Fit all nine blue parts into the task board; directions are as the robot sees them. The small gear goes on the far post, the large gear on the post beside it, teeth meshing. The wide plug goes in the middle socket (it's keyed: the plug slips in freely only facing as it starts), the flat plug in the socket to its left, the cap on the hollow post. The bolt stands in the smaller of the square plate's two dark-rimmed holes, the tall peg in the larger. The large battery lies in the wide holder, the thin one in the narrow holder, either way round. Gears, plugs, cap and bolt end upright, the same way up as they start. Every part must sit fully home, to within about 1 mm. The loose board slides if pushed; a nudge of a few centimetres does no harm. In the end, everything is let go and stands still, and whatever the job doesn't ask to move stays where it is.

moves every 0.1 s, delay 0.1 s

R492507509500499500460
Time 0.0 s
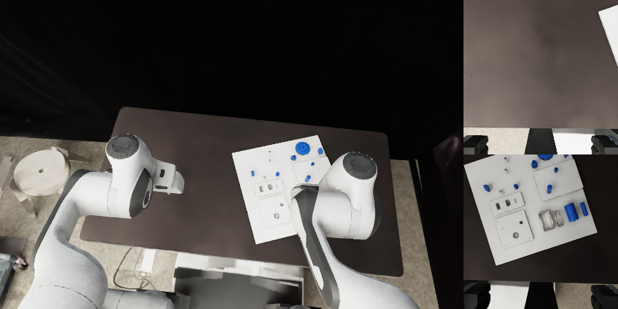C564 R569722318501600502600499492079e560638202 L445724327501600501600500491079e434638212

R483514519500498500460
R476520526500497500460
R478519527499497500482
R480517524500497500500
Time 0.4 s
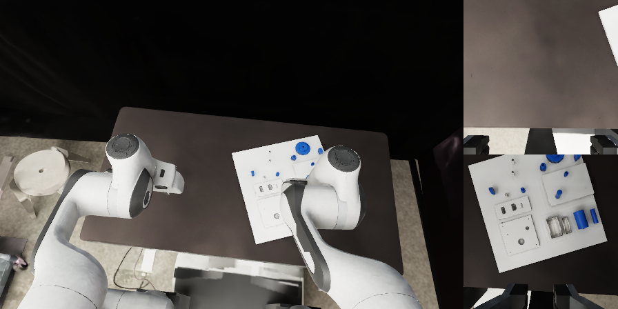C564 R562728326501600502600499495019e561635212 L445724327501600501600500491078e434638212

R487510515
R486512515500497500500
R484513518500496501500
R477520526500495501500
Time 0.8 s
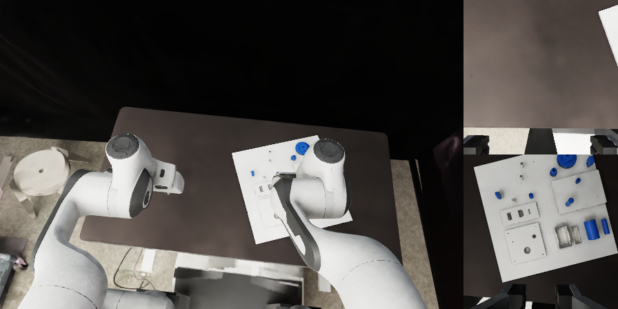C564 R556733333501600502600499500023e561632223 L445724327501600501600500491078e434638212

R485516519499497500500
R487513516500497500500
R485514518500496500500
R478522523500495500500
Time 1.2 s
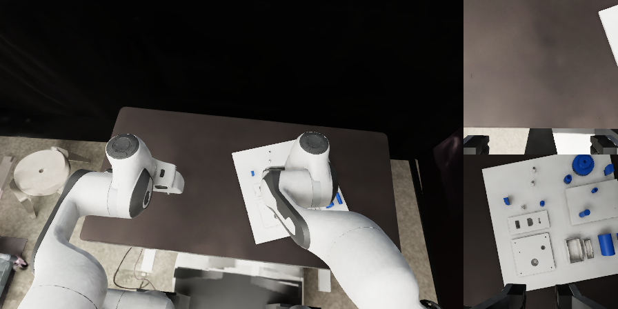C564 R550740341500600502600499505023e560631235 L445724327501600501600500491078e434638212

R486518518499497500500
R488514517500497500500
R486515517500495500500
R479524523500494500500
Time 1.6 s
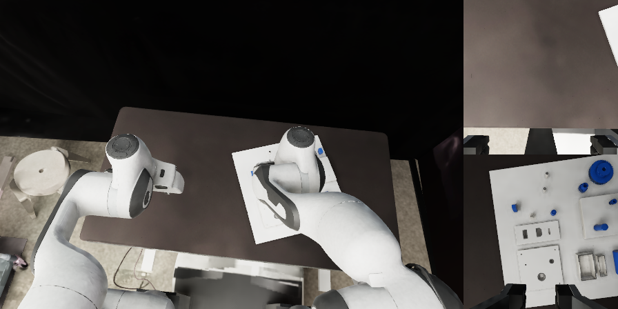C564 R544747348500600501599500511023e559632248 L445724327501600501600500491078e434638212

R486519517500497500500
R489516516500498500500
R487517515500496499500
R481527521500495499500
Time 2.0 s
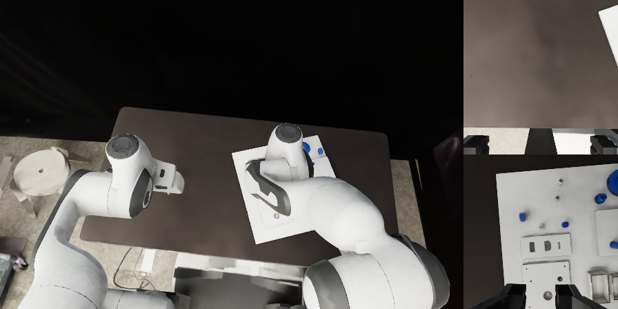C564 R538754355500600501599500517023e558635259 L445724327501600501600500491078e434638212

R487521516
R490518514500498500500
R489520514
R484531518500497500500
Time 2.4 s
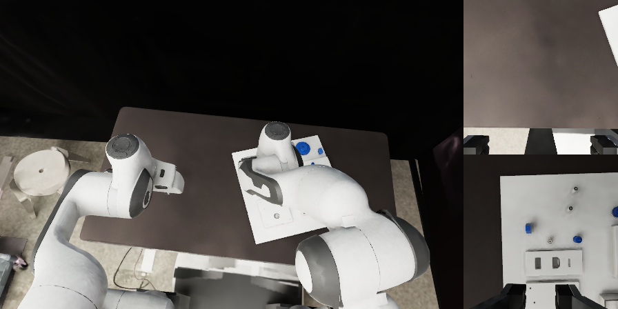C564 R533763361500600501598500521023e556640270 L445724327501600501600500491078e434638212

R489524514
R493520511
R494520508
R491528509
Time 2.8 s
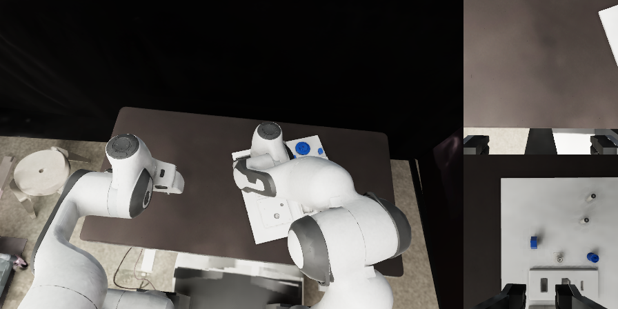C564 R529773366500600501597500523023e555646280 L445724327501600501600500491078e434638212

R493525509
R497511507
R499508503
R499511501
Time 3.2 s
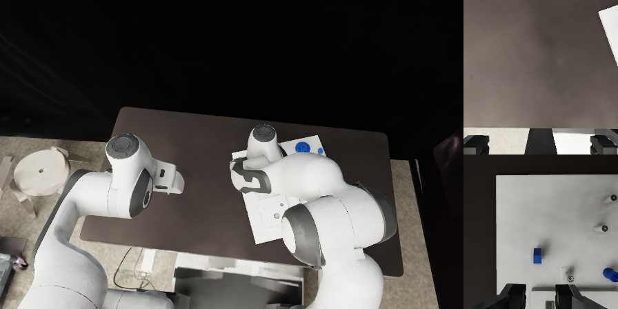C564 R526781369500600501597500523023e553651287 L445724327501600501600500491078e434638212

R499513502
R499510503
R499507502
R499507502
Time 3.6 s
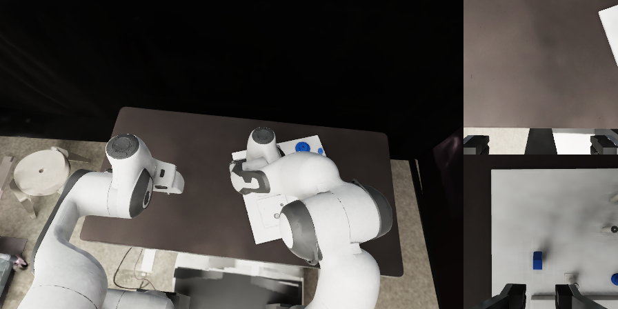C564 R526785369500600501597500523023e553653289 L445724327501600501600500491078e434638212

R499508502
R499508502
R499505501
R500502501
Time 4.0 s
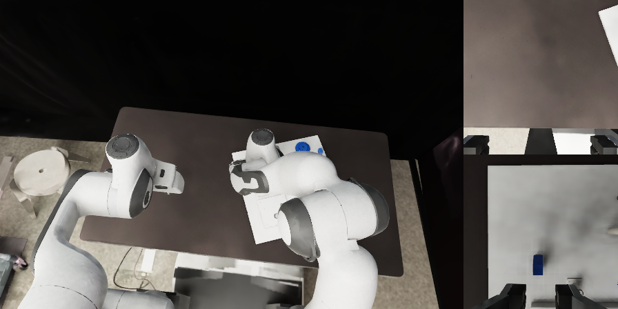C564 R526788370500600501597500523023e552655291 L445724327501600501600500491078e434638212

hold
hold
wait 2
R498505504
R496508506500499500500
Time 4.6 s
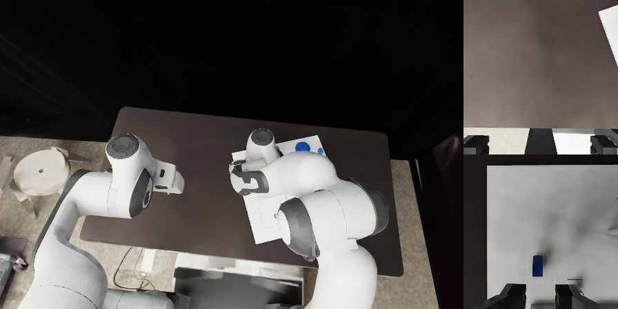C564 R526788370500600501597500523023e552655291 L445724327501600501600500491078e434638212

R495510508
R498505504
R500504502
R500505500
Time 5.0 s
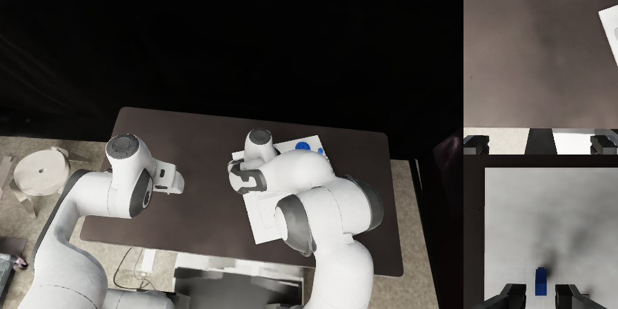C564 R525791372500600501597500524023e551658294 L445724327501600501600500491078e434638212

R499508501
R499508502
R500508502
R500505501
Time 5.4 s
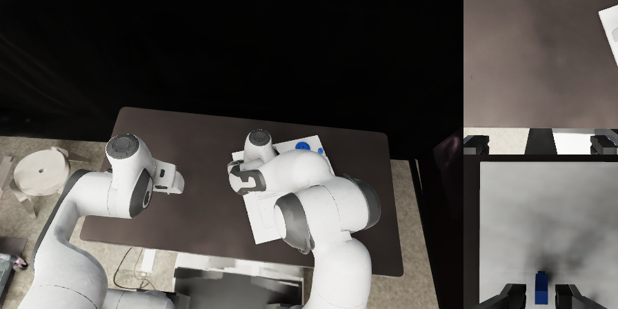C564 R524794372500600501597500524023e551659295 L445724327501600501600500491078e434638212

R500502501
hold
hold
hold
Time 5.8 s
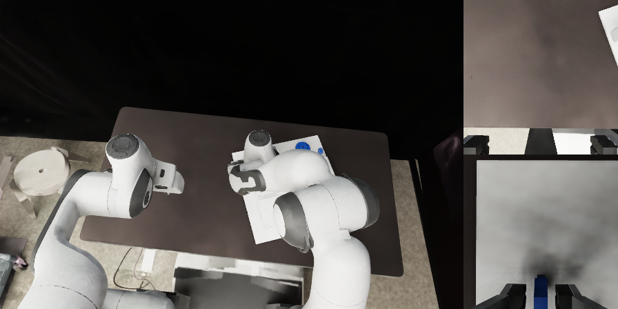C564 R524794372500600501597500524023e551660296 L445724327501600501600500491078e434638212

hold
R500500499500500500491
R500500500500500500491
R500500500500500500488
R500500500500500500491
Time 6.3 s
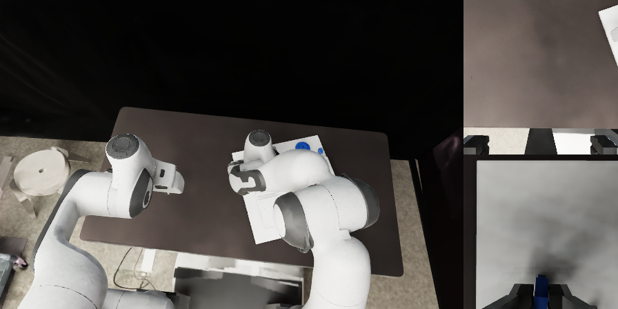C564 R524794372500600501597500524010e551660296 L445724327501600501600500491078e434638212

R500500500500500500492
R500500500500500500495
R500500500500500500495
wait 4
R502490496
R505480491
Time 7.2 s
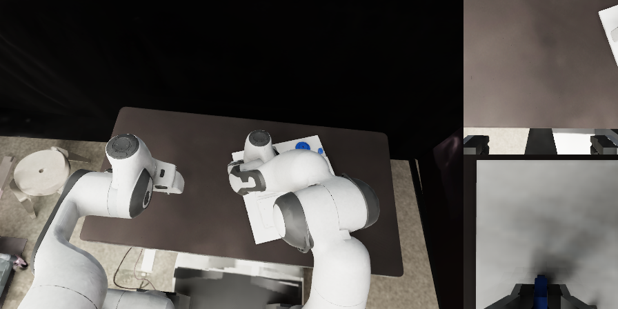C564 R524794372500600501597500524009e551659295 L445724327501600501600500491078e434638212

R511481480
R513491475
R513501476
R509500483
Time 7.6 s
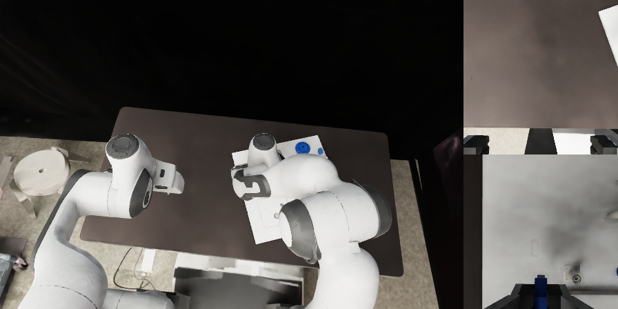C564 R528789365501600501597499524009e553653289 L445724327501600501600500491078e434638212

R506497490
R504500492
R504504493
R504505493499499500491
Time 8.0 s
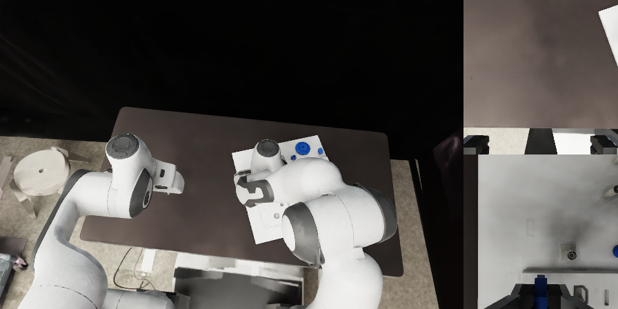C564 R531789360501600501597499524009e554651287 L445724327501600501600500491078e434638212

R504504494
R503503495
R504503495
R504503494
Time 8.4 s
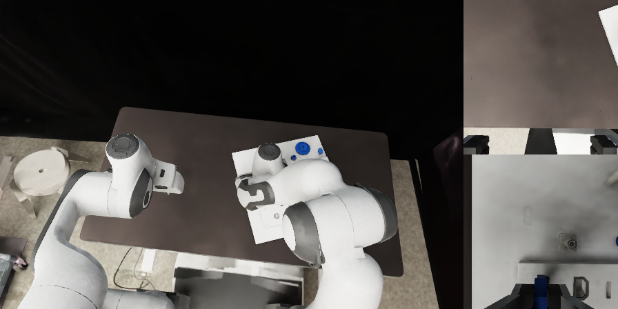C564 R532791357501600500597499524009e554651287 L445724327501600501600500491078e434638212

R503502496
R501501498
hold
hold
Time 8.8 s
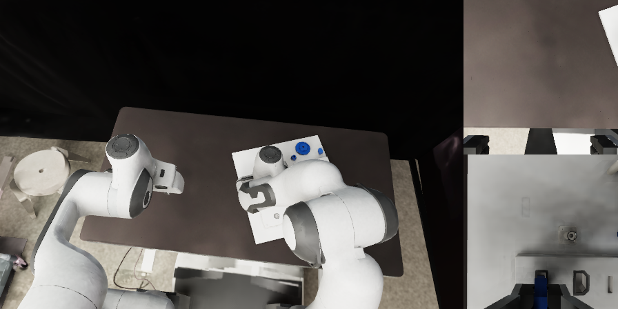C564 R533792356501600500597499525009e554651287 L445724327501600501600500491078e434638212

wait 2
R500501501
R500502501
R500503500
R500504500
R501504500
R501502501
R501502501
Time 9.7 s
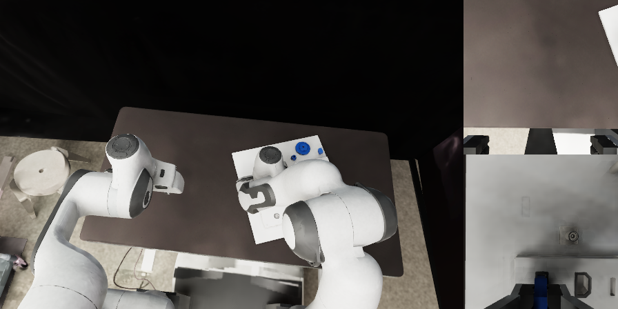C564 R533792356501600500597499525009e554652288 L445724327501600501600500491078e434638212

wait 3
R500502500
R500503500
R500504500
R500504500
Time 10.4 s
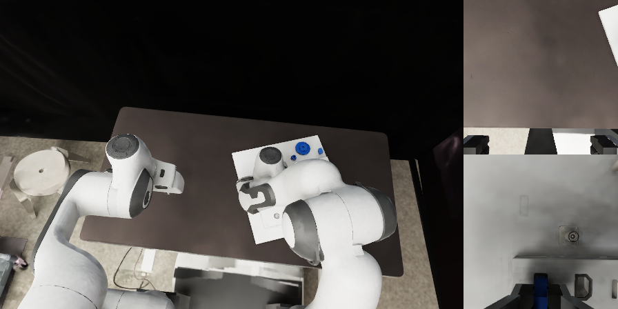C564 R533793356501600500597500525009e554652289 L445724327501600501600500491078e434638212

R500503500
R500502500
hold
hold
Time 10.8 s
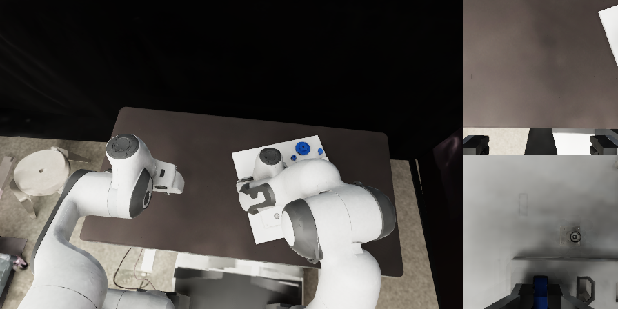C564 R533795356500600500597500525009e554653289 L445724327501600501600500491078e434638212

hold
hold
R500500500500501500518
R500500500500501500518
R500500500500500500517
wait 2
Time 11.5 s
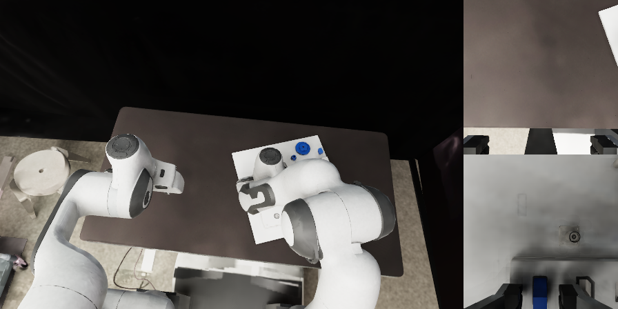C564 R533795356501600500597499524027e554653289 L445724327501600501600500491078e434638212

hold
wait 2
R499491500
R500483500
R509476506
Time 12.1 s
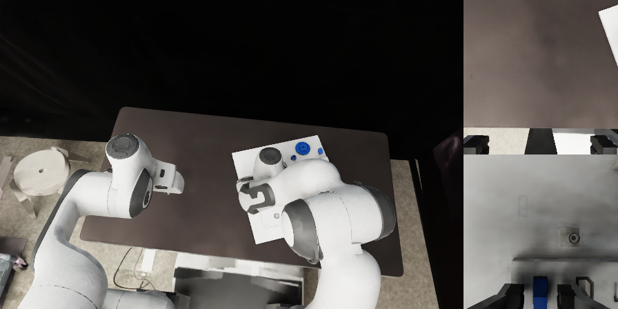C564 R533793356501600500597499524026e554652289 L445724327501600501600500491078e434638212

R520476512
R527487518
R524496517
R517502514
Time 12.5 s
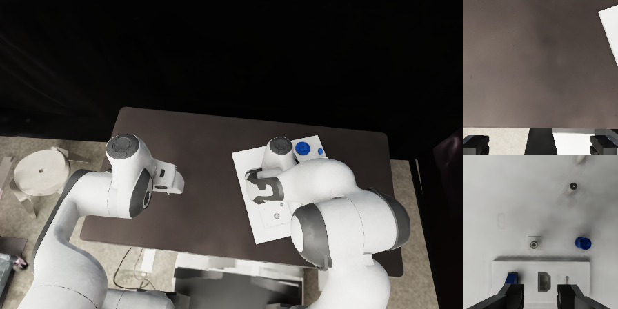C564 R541785362501600500597499524026e558649285 L445724327501600501600500491078e434638212

R514501512
R510499508
R507501505
R505504504
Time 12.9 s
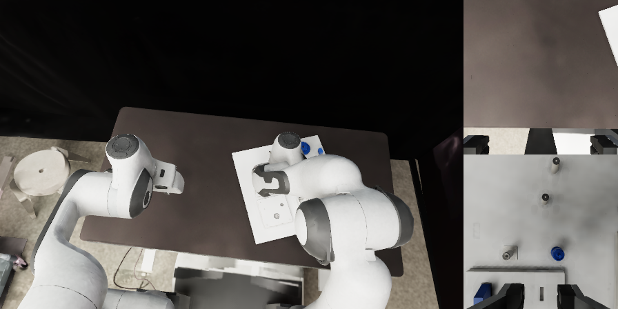C564 R547786366501600500597499524026e560651287 L445724327501600501600500491078e434638212

R507505505500500501500
R507504505
R505503504
R503503504
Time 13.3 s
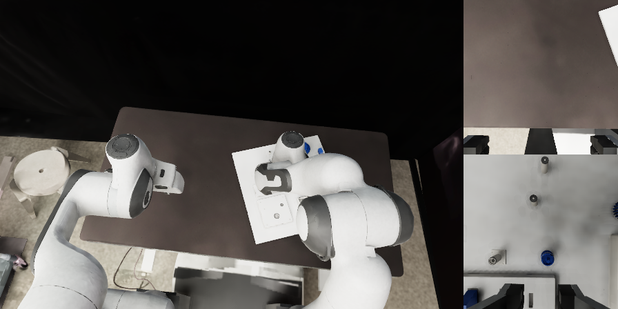C564 R550787367500600500597500524026e561652289 L445724327501600501600500491078e434638212

R504503504
R504502502
R502501501
hold
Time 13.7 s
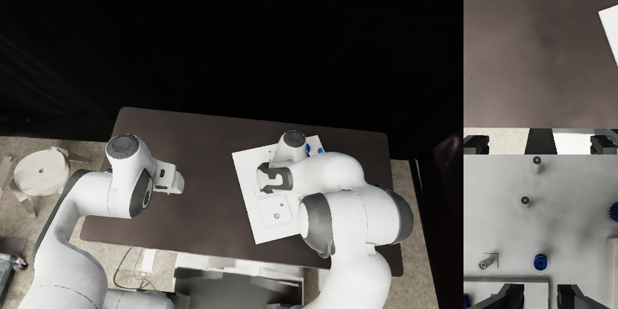C564 R551788368500600500597500524026e562653290 L445724327501600501600500491078e434638212

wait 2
R498505505
R497510509
R497512510
R499507506
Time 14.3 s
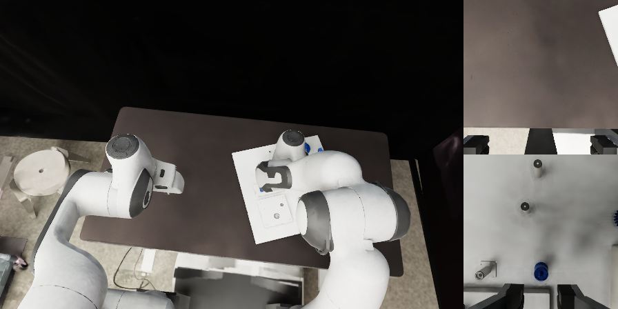C564 R550791371500600500597500524026e562655292 L445724327501600501600500491078e434638212

R500504502
R500505500
R500508500
R500508502
